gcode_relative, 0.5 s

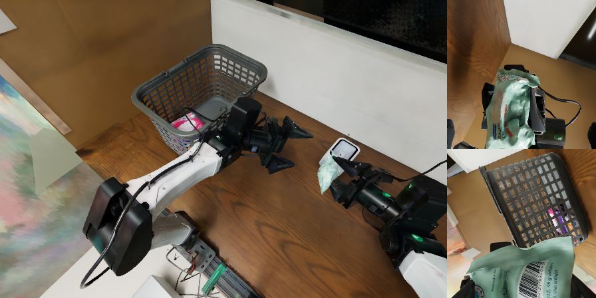R 363 20 260, 32 92 -23, -36 -10 -93, 59. L 334 114 293, 57 -79 -25, 37 -2 93, 96. Camera -30 69 755, 44 36 -83, 63 -78 0

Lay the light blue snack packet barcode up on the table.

T1 G91 G1 X1.6 Y-26.8 Z-24.2 A-9.9 B-1.2 C1.7 S48.6
T2 G91 G1 X9.5 Y47.2 Z15.2 A10.3 B3.8 C5.7 S96.9
